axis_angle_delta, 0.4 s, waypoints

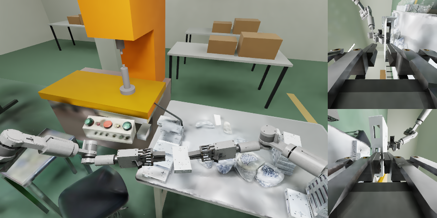R 567 -134 184, -2 98 -22, 0 22 98, 7. L 555 9 195, 8 -100 0, 0 0 -100, 22. Base. Camera 101 0 829, 79 0 -61, 0 -100 0

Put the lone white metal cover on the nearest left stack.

right position: 0.6 0.8 0.7; rotation: 0.23 -0.21 0.95 3.5; gripper: 0.0
left position: 0.0 0.0 0.0; gripper: 2.4
base: 0.0 0.0 0.1
